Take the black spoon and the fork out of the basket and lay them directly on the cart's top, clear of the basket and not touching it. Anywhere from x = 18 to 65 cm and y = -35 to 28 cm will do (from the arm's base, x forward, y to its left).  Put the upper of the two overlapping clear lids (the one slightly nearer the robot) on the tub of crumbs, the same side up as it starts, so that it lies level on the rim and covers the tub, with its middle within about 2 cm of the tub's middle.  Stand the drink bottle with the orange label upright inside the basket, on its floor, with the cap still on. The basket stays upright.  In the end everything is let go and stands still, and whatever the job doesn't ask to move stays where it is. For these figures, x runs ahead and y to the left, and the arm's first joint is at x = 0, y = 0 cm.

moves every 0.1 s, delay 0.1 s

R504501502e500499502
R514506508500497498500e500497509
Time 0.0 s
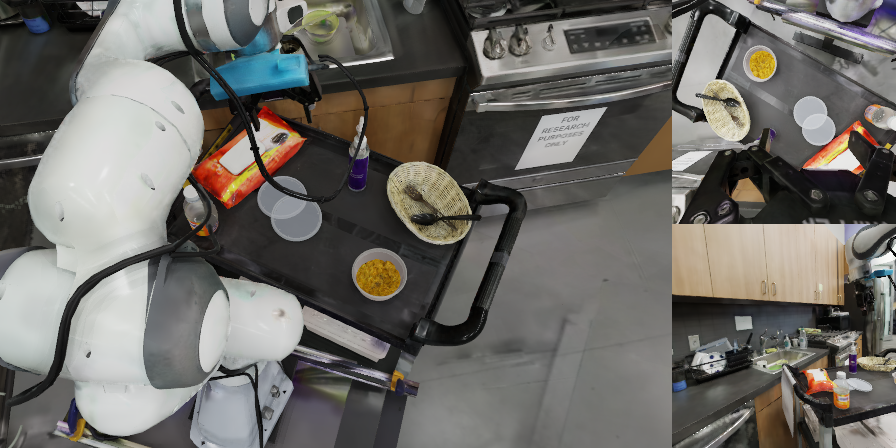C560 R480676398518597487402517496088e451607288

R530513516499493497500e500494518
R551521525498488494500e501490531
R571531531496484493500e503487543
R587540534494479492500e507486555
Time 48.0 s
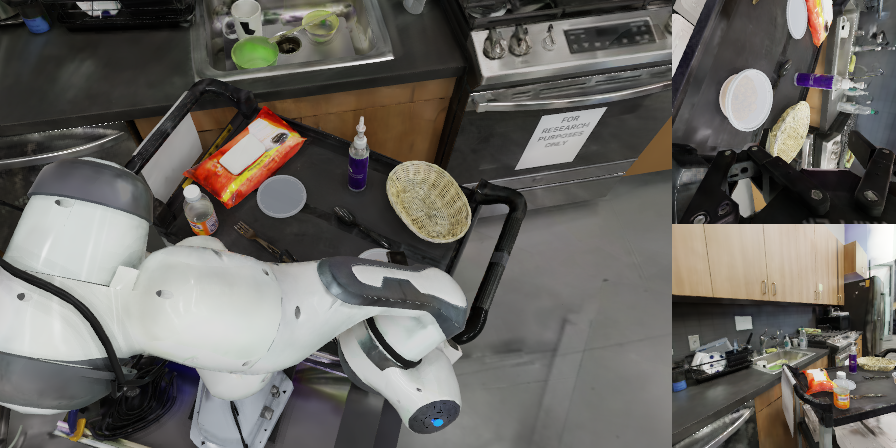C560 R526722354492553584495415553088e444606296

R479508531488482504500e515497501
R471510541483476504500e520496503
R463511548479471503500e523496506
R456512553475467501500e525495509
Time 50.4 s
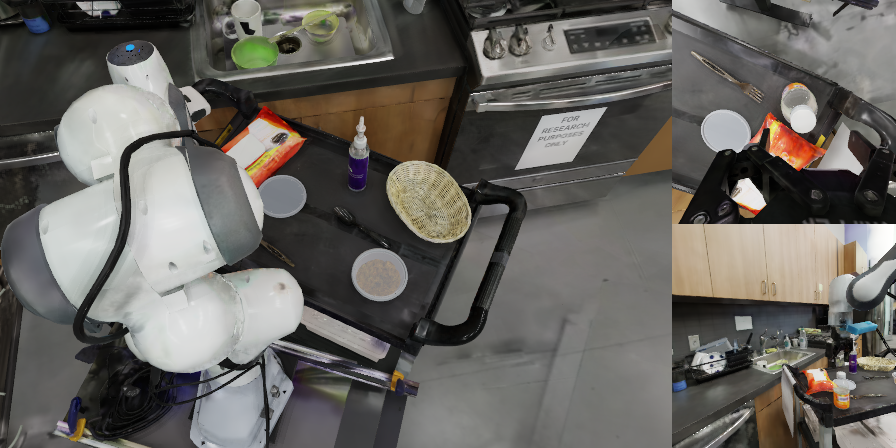C560 R425725404500600501400500508088e458603305

hold
hold
hold
hold
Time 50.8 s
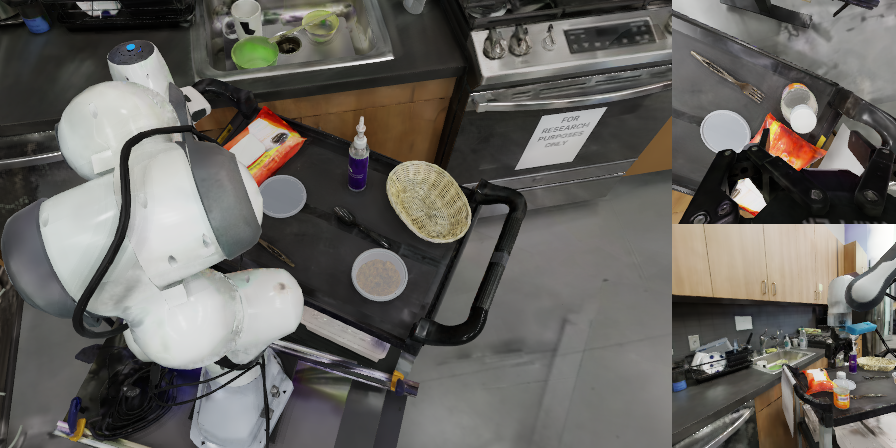C560 R425726405500600501400500508088e458602306

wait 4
R500510498
R500521497
R500533497
R500540497
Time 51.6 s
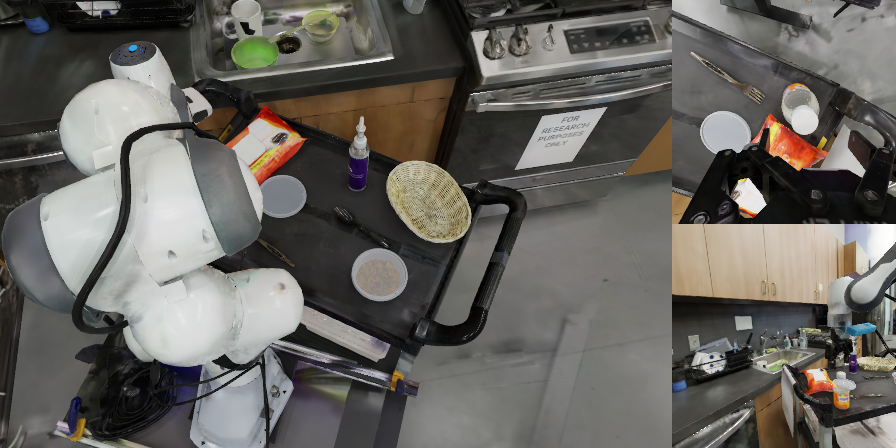C560 R425728405500600500400500509088e458602308

R500537498
R500533498
R499527499
R500523500
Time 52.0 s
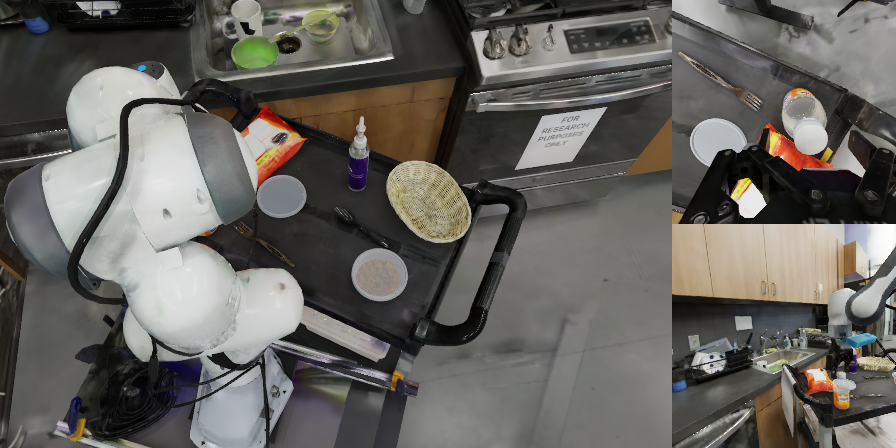C560 R425738404500600499400500508088e456602316

R500519500
R500516500
R501511499
R501510499
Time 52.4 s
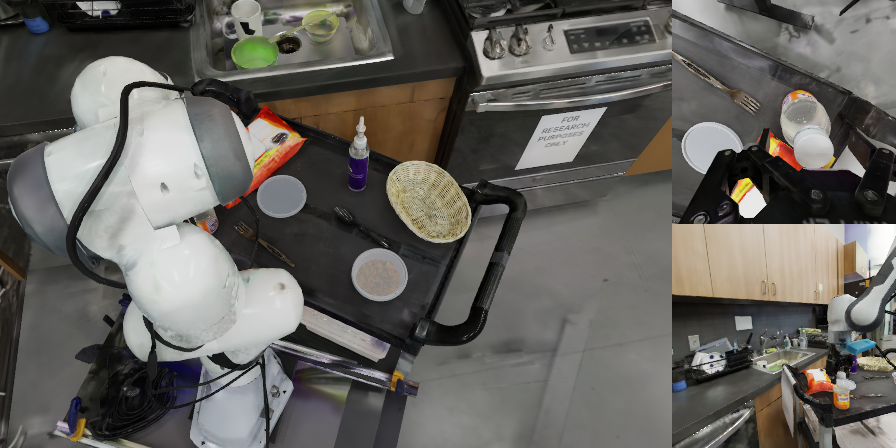C560 R425743404500600499400500507088e455602321

R501510499
R501512499
R501512499
R501510499
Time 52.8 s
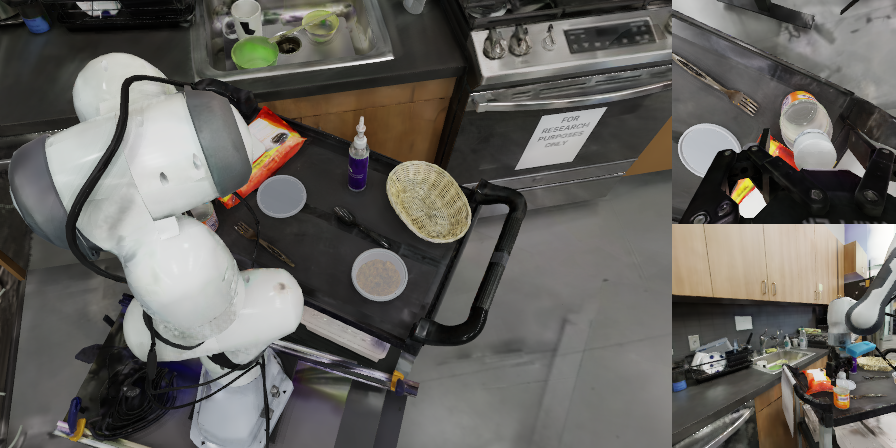C560 R425745404500600499400500507088e454602324

R502507499
R502504499
R502502499
R502502499
